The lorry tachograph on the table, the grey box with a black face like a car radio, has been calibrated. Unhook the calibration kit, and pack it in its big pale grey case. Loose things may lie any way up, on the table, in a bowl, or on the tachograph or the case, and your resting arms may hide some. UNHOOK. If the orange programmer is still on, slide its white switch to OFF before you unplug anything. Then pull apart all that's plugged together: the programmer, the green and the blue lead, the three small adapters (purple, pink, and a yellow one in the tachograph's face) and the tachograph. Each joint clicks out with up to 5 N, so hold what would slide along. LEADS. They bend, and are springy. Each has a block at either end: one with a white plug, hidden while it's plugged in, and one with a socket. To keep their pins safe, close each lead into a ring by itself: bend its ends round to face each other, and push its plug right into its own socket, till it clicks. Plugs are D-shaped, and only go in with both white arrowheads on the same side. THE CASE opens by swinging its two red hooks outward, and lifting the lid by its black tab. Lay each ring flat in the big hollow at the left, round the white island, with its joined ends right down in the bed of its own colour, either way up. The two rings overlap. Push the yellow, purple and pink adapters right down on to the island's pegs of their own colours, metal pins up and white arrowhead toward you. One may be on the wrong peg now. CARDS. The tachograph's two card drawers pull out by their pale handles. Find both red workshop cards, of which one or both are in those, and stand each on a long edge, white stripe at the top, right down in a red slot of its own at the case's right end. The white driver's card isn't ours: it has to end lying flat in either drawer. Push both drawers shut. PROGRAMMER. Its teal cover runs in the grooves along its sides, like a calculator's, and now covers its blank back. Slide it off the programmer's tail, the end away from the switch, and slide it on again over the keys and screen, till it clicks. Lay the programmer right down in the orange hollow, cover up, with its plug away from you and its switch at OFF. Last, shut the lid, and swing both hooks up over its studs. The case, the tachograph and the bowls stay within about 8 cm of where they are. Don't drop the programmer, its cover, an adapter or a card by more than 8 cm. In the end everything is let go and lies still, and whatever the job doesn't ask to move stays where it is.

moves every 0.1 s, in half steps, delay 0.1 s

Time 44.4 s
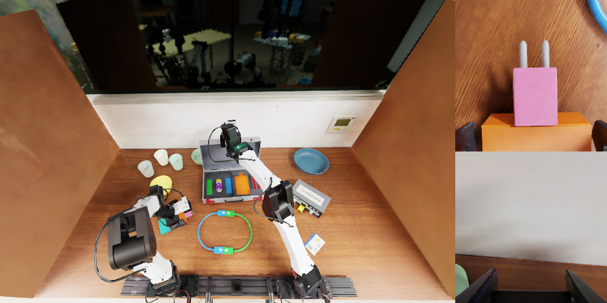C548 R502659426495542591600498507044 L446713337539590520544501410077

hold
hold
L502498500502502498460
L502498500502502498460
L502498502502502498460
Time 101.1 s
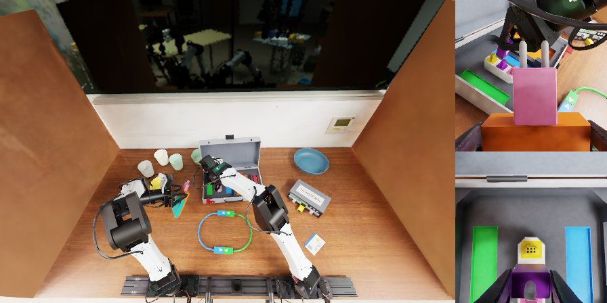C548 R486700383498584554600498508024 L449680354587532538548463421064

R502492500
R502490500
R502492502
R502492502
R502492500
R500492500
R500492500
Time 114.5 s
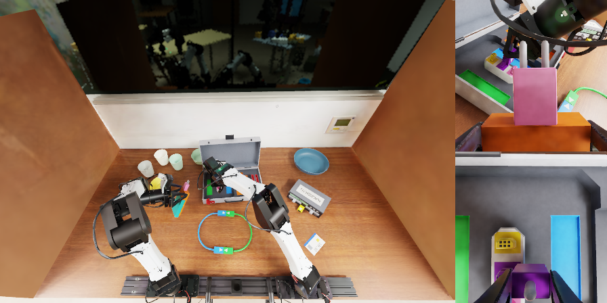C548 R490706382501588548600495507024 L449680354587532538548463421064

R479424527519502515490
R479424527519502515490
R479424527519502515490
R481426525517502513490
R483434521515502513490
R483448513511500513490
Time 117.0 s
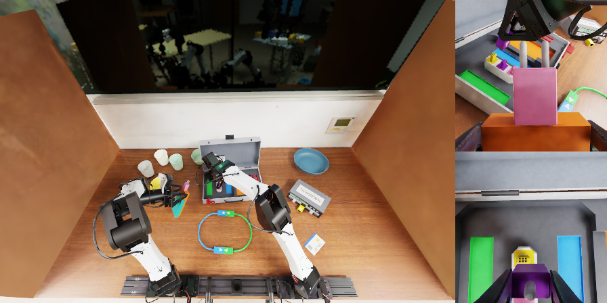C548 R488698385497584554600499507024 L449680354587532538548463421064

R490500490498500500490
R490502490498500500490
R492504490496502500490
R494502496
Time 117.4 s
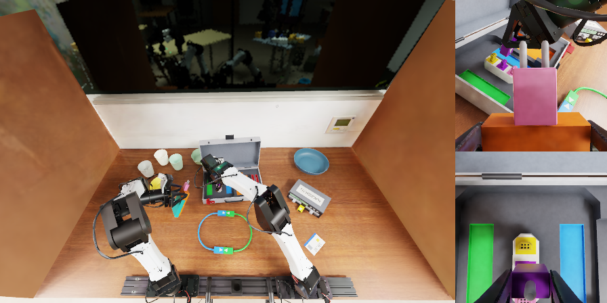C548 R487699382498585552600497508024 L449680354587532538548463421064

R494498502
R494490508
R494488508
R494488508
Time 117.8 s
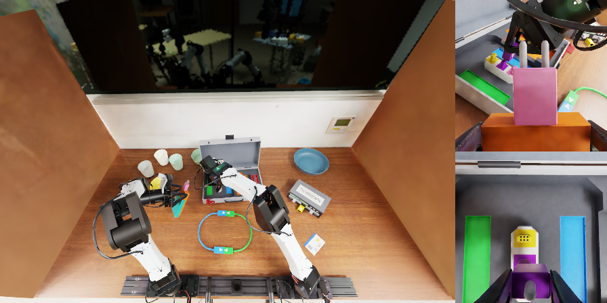C548 R487701381499586550600496508024 L449680354587532538548463421064

R494488508
R494488506
R496492504
R498496502
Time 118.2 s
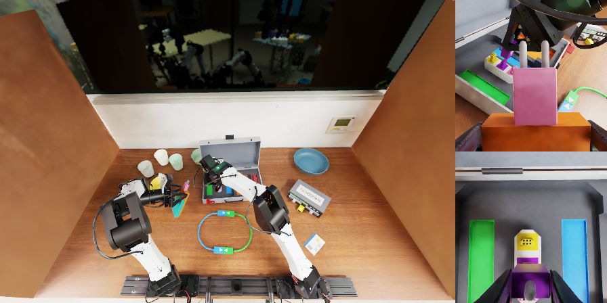C548 R486699382498586551600498507024 L449680354587532538548463421064

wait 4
R498506500
R498512500
R498514500
R496516500
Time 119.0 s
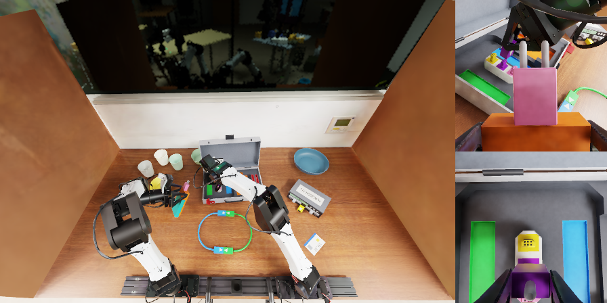C548 R486699382498586551600498507024 L449680354587532538548463421064

R496520498
R498522496
R500520494
R504522492
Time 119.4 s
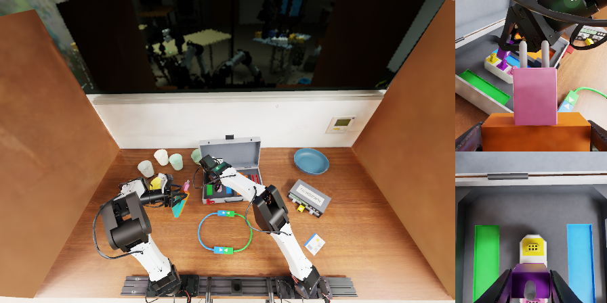C548 R485700383497585553600499507024 L449680354587532538548463421064

R506522492
R506522492
R506522492
R504516494
R502508496
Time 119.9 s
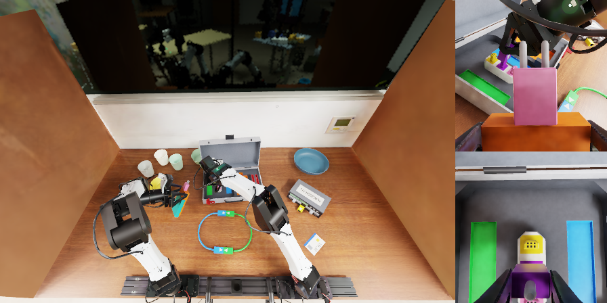C548 R486702382498586552600498507024 L449680354587532538548463421064

hold
hold
hold
hold
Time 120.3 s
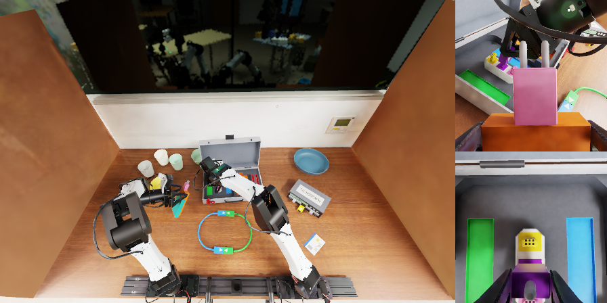C548 R486703382498586551600498507024 L449680354587532538548463421064

hold
R500500502
R500504502
R500506500
R500510500
R500512500
R500510502
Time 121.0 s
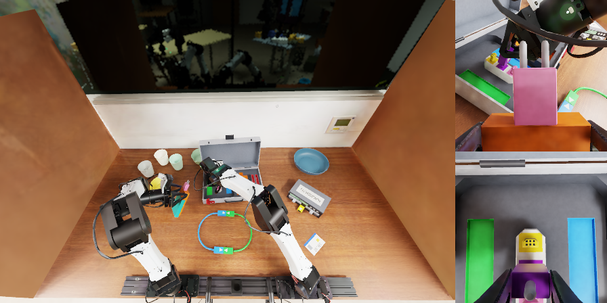C548 R486703382498586552600498507024 L449680354587532538548463421064

R500510500
R500510500
R500510500
R500510500
R500508500
R500508500
R500508500
R500508500
R500508500
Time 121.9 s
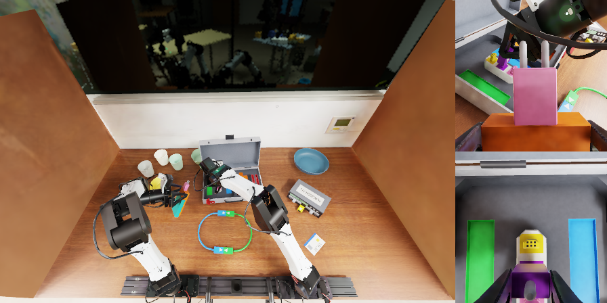C548 R486703382498585552600498507024 L449680354587532538548463421064

R500498500
R500486500
R500476500
R498458502
R496454502
R496458504
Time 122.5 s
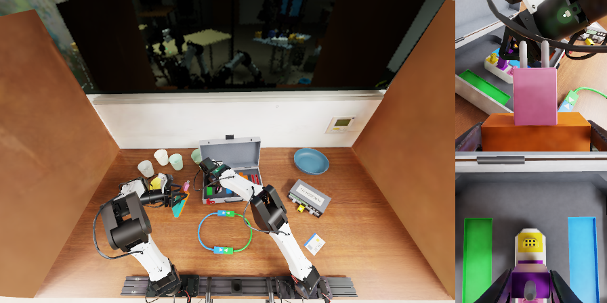C548 R486704382499586551600497507024 L449680354587532538548463421064

R496466502
R498466502
R498466502
R498466502
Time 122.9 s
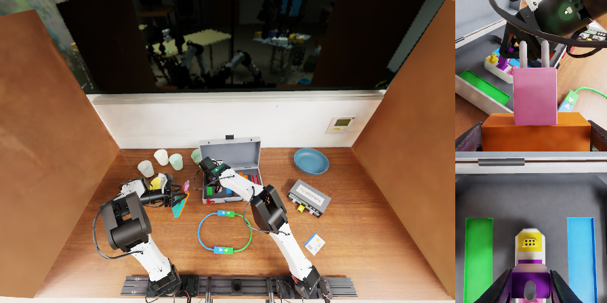C548 R486703382499586551600497507024 L449680354587532538548463421064

R498472502
R496474504
R496476504
R496478504
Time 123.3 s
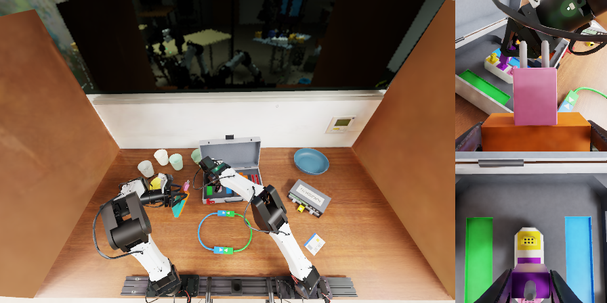C548 R486702382500586550600496507024 L449680354587532538548463421064

R498482502
R498484500
R498484500
R498486500
R498486500
R500486500
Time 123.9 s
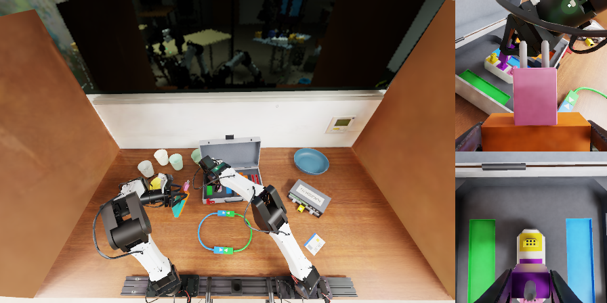C548 R486701382499586551600497507024 L449680354587532538548463421064

R500488500
R500494500
hold
R500506500
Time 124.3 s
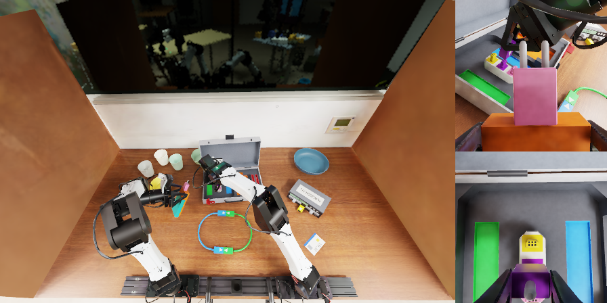C548 R485699382498586552600498507024 L449680354587532538548463421064

R500506500
R500506500
R500506500
R500504500
R500504500
R500510500
R500516498
R502516498
R502522496
R504530494
R506530492
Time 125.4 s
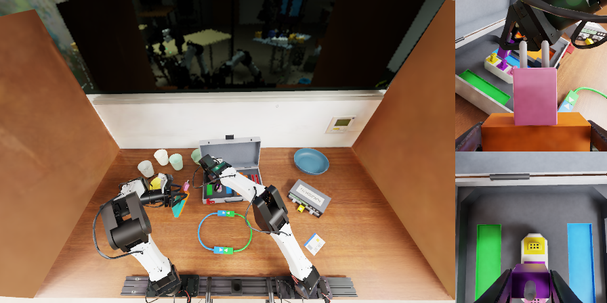C548 R485699383497585553600499507024 L449680354587532538548463421064

R506526492
R504520494
R504518494
R504518494
R504518494
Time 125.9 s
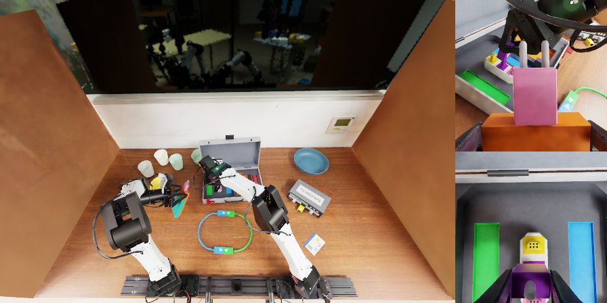C548 R485701382498585552600499507024 L449680354587532538548463421064

R504516494
R502510496
R502504498
hold
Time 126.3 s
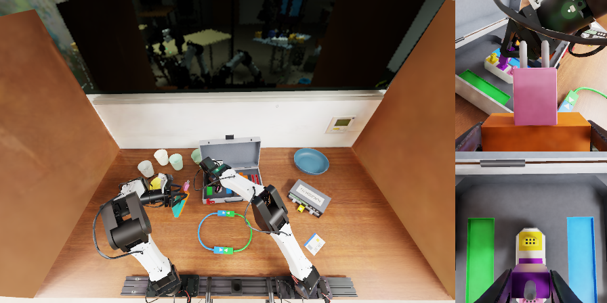C548 R486703382498586551600498507024 L449680354587532538548463421064

hold
R500502500
R500504500
R500506500
R500508500
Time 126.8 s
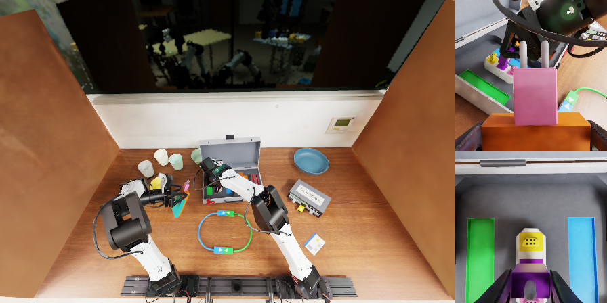C548 R486703382498586552600498507024 L449680354587532538548463421064

R500508500
R500510500
R500510500
R500510500
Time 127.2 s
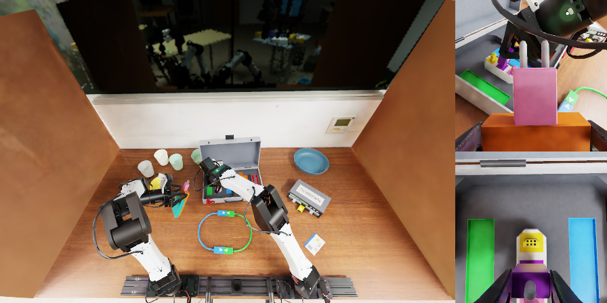C548 R486704382498585552600498507024 L449680354587532538548463421064

R500508500
R500508500
R500508500
R500510500
R500508500
R500508500
R500508500
R500508500
R500508500
R500508500
R500508500
R500508498
R500508500
R500506498
R500506498
R500506498
R500506498
R500504500
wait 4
R502512496498498498507
R504520492494498496500
R506528490492498496500
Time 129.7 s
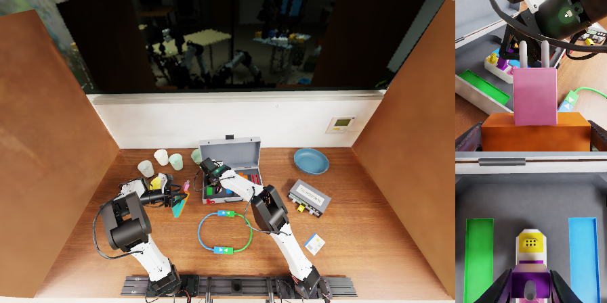C548 R486704382498585552600498507024 L449680354587532538548463421064

R507534486492498496500
R509530488492498496500
R511536484490498494500
R511538482490498492500
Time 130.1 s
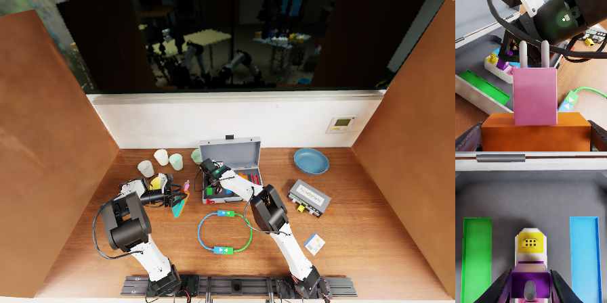C548 R486705382498586552600498507024 L449680354587532538548463421064

R513544483488498491500
R511546484490498494500
R509544486492498496500
R506544490494500496500
